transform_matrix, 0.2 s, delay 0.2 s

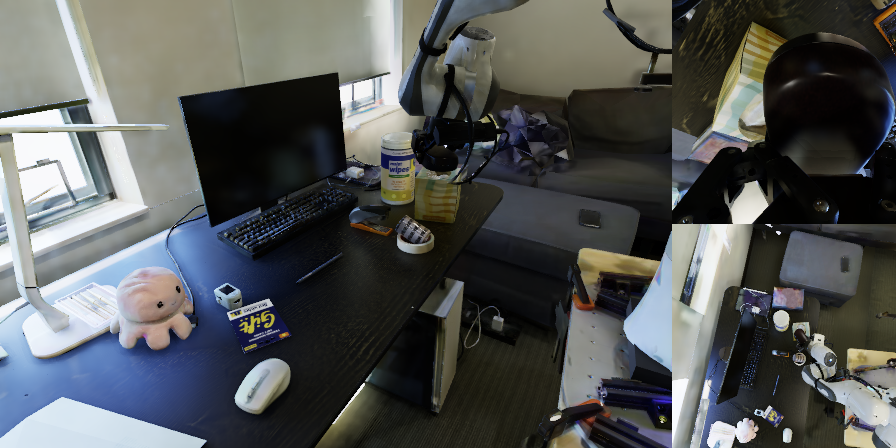R 497 -358 196, 32 -37 -87, 76 65 1, 66. Camera 183 612 521, 49 -75 -45, -85 -52 -6
matrix: -0.560 0.763 0.323 0.497 0.667 0.646 -0.371 -0.358 -0.492 0.008 -0.871 0.196; gripper: 0.066

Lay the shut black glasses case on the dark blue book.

matrix: -0.560 0.766 0.316 0.509 0.663 0.643 -0.383 -0.423 -0.496 -0.005 -0.868 0.203; gripper: 0.055
